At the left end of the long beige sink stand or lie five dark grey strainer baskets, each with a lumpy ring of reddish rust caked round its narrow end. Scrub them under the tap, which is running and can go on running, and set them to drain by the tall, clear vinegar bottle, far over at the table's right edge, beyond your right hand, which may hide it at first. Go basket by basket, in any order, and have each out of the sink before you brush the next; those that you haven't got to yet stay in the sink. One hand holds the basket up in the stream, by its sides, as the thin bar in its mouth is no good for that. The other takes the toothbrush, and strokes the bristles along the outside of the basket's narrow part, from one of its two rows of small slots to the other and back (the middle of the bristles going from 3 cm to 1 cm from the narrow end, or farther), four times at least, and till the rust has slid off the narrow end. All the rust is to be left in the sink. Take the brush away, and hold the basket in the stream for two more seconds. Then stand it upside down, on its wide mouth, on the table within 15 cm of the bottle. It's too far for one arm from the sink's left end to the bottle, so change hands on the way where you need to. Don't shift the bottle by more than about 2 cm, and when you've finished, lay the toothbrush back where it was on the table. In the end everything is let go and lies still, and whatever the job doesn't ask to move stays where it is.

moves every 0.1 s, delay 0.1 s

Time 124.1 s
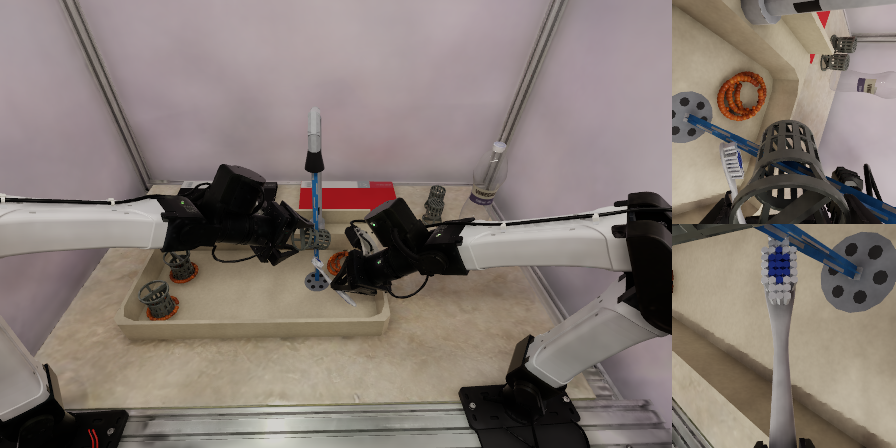C541 R503633353430570517570561536012 L488617373567558547547418533058

R493487511524485497490
R493485514519492499490
R492483515516496501490
R491482517515499502490
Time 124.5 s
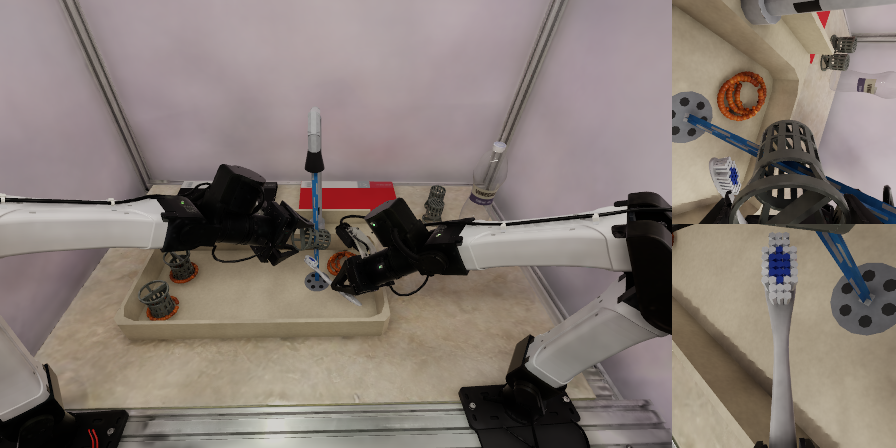C541 R504633354431570518565549558012 L488617373567558547547418533058

R491481518514500503490
R491481516512500503490
R491483513511499503490
R492485509507499503490
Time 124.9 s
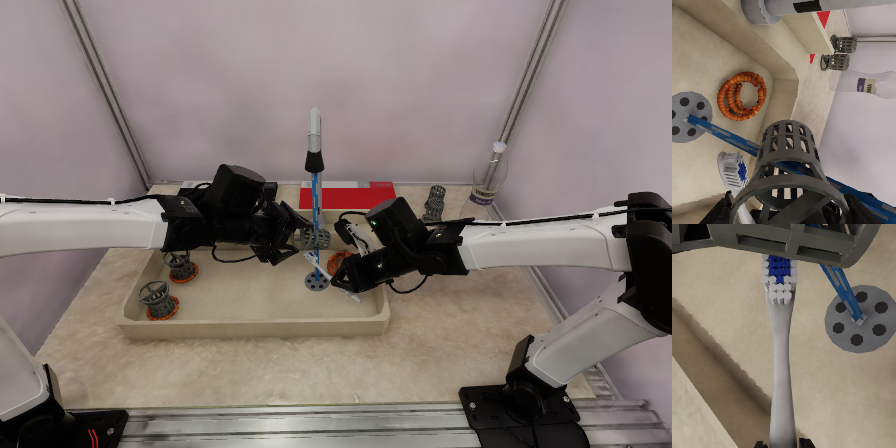C541 R503632356431569522564545562012 L488617373567558547547418533058

R493487506504499503490
R493488505492510507490
R493488505480521511490
R493488506476525512490
